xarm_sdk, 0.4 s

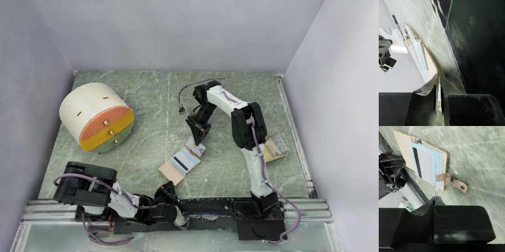R 277 -62 66, -48 44 -76, 56 -51 -65, 1. L 105 44 11, 64 -55 -54, -39 37 -84, 3. Camera -180 10 948, 52 -4 -85, -1 -100 4
right.set_servo_cartesian([276.6, -62.1, 66.3, -139.6, -0.4, 47.5])
right.set_gripper_position(5)
left.set_servo_cartesian([104.6, 44.3, 10.5, -122.7, 1.5, -131.4])
left.set_gripper_position(28)

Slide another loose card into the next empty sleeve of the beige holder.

right.set_servo_cartesian([265.8, -55.0, 60.3, -135.2, 0.8, 47.5])
right.set_gripper_position(0)
left.set_servo_cartesian([104.8, 44.4, 10.7, -122.7, 1.5, -131.4])
left.set_gripper_position(0)
